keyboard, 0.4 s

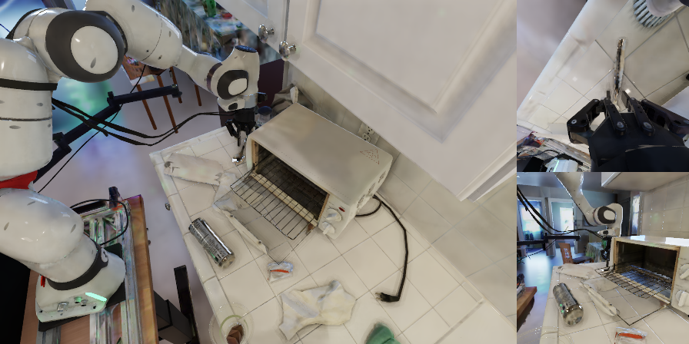R -56 733 710, -5 99 -16, 97 1 -25, 32. Camera 755, 0 79 62, 100 0 0

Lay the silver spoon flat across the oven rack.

> x1
